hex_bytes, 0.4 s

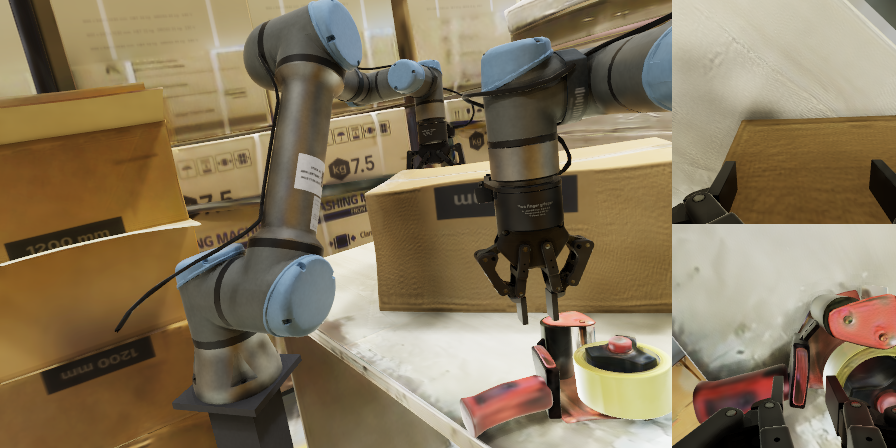R 210 265 525, 0 100 0, 100 0 -7, 31. L 237 191 1159, -7 98 -17, 92 0 -40, 88. Camera 389, -4 20 98, 98 18 0

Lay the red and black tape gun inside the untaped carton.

80D7F3A9B8048038F7A37802800804800800800000
